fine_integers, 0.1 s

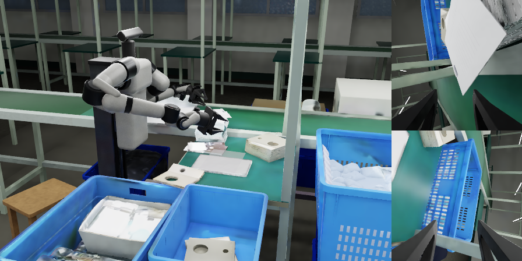R 483 -134 261, 62 69 -38, 32 22 92, 43. L 195 453 175, 85 -40 -35, -32 14 -94, 38. Camera 934 -1643 812, -33 88 -34, 94 35 0
48282,-13375,26104,9421,21583,14943,4301,19545,45338,17520,-11793,18332,-12746,3843

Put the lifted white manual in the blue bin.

48271,-13374,26092,9425,21586,14945,4422,19880,45510,14336,-10796,16383,-14229,4008
